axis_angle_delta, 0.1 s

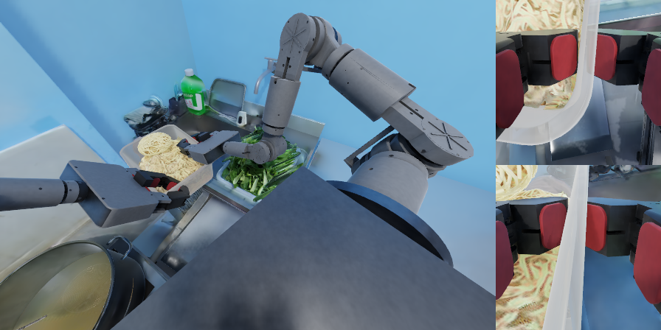R 743 -217 373, 91 14 -40, 13 -99 -7, 3. L 519 -67 376, 20 -57 -80, -98 -15 -14, 3. Base. Head -42 50. Camera 122 -40 876, 48 -44 -76, -67 -74 0

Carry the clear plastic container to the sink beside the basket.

right position: 0.4 -0.9 0.1; rotation: -0.31 -0.90 0.31 0.4; gripper: 0.0
left position: 0.4 -1.0 0.1; rotation: -0.94 0.31 -0.11 1.0; gripper: 0.0
base: 0.0 0.0 0.1
head: 0.1 0.1
